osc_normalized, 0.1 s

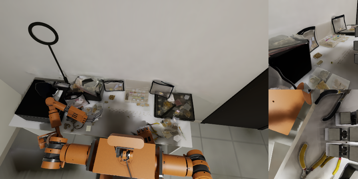R 227 -105 8, -4 -13 -99, -87 49 -3, 41, tips -130 -50 134, -158 -110 116, -116 -125 123, -94 -153 115. L 413 424 151, 94 1 -34, 12 -94 33, 121, tips -132 38 143, -217 178 106, -192 209 104, -161 233 93. Camera -89 -36 1356, 53 4 -85, 10 -99 2

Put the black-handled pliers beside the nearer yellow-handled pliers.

[-0.004, -0.001, 0.010, -0.023, -0.050, 0.010, 0.29, -0.001, -0.007, -0.006, 0.000, 0.000, 0.000, 0.000, 0.000, 0.000, 0.000, 0.000, 0.000, 0.000, 0.000, 0.000, 0.000, 0.000, 0.000, -1.00, 0.000, 0.000, 0.000, 0.000, 0.000, 0.000, 0.000, 0.000, 0.000, 0.000, 0.000, 0.000]
